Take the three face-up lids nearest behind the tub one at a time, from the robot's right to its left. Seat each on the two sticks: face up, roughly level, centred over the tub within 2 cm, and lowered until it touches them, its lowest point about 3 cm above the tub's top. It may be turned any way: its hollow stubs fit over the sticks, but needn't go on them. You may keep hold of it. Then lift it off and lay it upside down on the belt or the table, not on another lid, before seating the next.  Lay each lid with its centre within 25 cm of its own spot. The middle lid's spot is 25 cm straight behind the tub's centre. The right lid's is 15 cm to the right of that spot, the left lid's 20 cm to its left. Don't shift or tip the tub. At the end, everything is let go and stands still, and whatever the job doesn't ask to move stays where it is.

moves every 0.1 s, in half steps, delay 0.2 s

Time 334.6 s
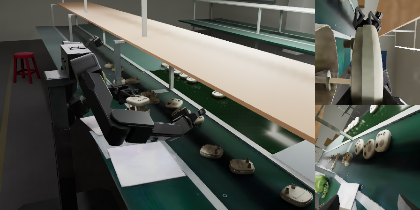C520 R536649621523518596553580472058e466616534 L471646675567504426507400501024e374679713

L527394496507500477490
L549418491510500476490
L561434483512500475490
L556460479511502483490
L564472480510502485490
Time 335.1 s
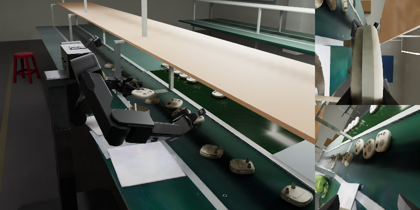C520 R536649621523518596553580472058e466616534 L480635679570508429501400491024e389679719

L568472482513502484490
L570474481512502486490e581482519
L570472481515502484490
L568480482518504488490
L566484486518502488490
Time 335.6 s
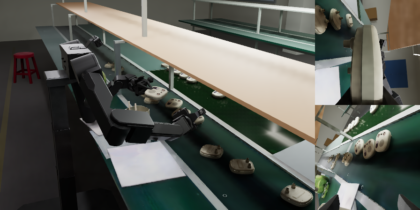C520 R536649621523518596553580472058e466616534 L498635680573512433496402478024e404676724

L566492486520502488490
L564502485522504489490
L562506484522504489490
L563508489523504490490
L564510487525504491490
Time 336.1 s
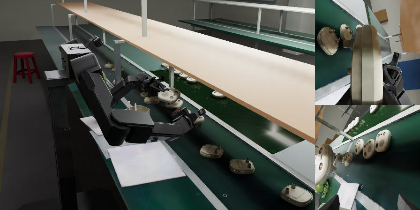C520 R536649621523518596553580472058e466616534 L515640681576519438492408462024e417670729

L566508486525504491490
L564508485525504491490
L566510486525504491490
L565508483525504491490
L567508484525504491490
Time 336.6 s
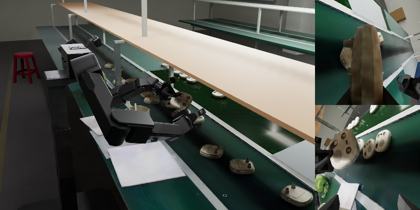C520 R536649621523518596553580472058e466616534 L531648683577529444490418443024e427664734

L565504477523506490490
L566504475523506492490
L568502469523506492490
L571498462523506490490
L562494458519508490490
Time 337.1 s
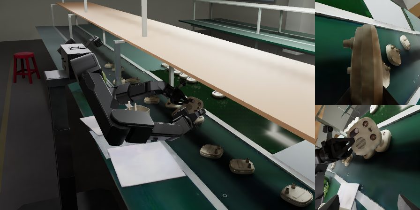C520 R536649621523518596553580472058e466616534 L547658688580539454490433426024e437656736

L549490457516508493490
L541486458514506493490
L525474454538524474490
L512464449565544461490
L503464460581552455490
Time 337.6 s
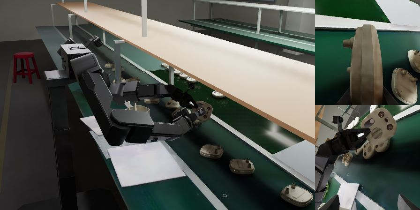C520 R536649621523518596553580472058e466616534 L557663685581542459477457413024e447646738

L506468490589548450490
L501478492591548450490
L497480475590552452490
L496478466590554454490
L499476470590552454490
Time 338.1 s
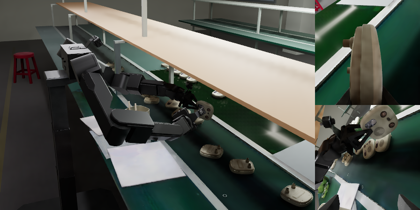C520 R536649621523518596553580472058e466616534 L558661686582541459444535425024e453632745

L499476476582548455490
L494480476577546458490e525438501
L491498473551532475490e516470493
L489512468521518491490
L491536464520518488490
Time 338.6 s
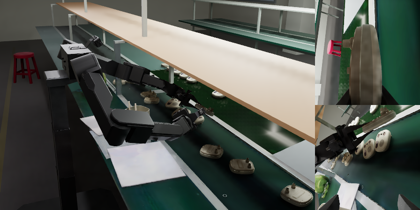C520 R536649621523518596553580472058e466616534 L559661687582541459451586488024e459619748

L493560465527520487490
L489556463519514495490
L489556448517516494490
L493546443520522488490
L495542448516518491490
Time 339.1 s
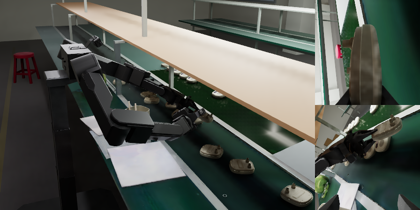C520 R536649621523518596553580472058e466616534 L559674688582540459460591509024e460621745

L493540454510512496490
L493534454505510498490
L494526450505510498490
L495512448503510499490
L495506448501510498490
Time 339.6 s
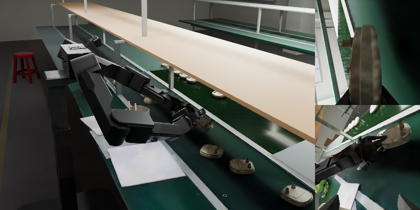C520 R536649621523518596553580472058e466616534 L559684689582541460463591518024e461624740

L497504449501510498490
L495508448500510500490
L494508446500510500490
L496502447501508498490
L496502447499508497490
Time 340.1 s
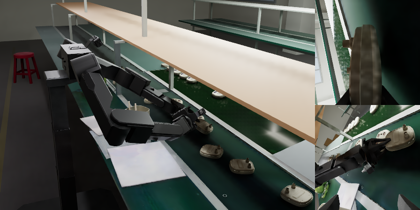C520 R536649621523518596553580472058e466616534 L559687689582541460463591518024e461626738

L496502445498510499490
L496500447500510500490
L496492447501510498490
L496492447501510498490
L496492447500510500490
